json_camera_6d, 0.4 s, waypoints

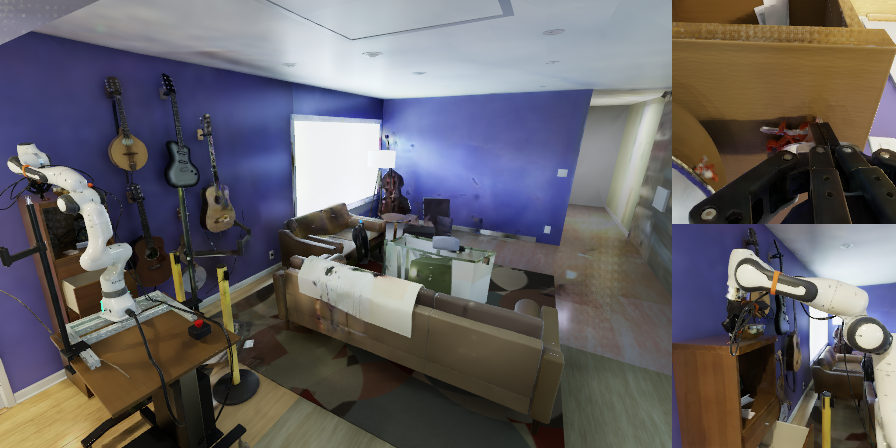R -1830 -168 1985, -20 83 51, -53 35 -77, 2. Camera 1016, 0 -96 -28
{"arm": {"position": [-1.830, -0.168, 1.985], "rotation": [0.821, 0.432, -0.373, -0.533, 0.346, -0.773], "gripper": 0.002}}

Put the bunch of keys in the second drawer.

{"arm": {"position": [-1.751, -0.238, 1.915], "rotation": [0.813, 0.418, -0.405, -0.548, 0.315, -0.775], "gripper": 0.000}}
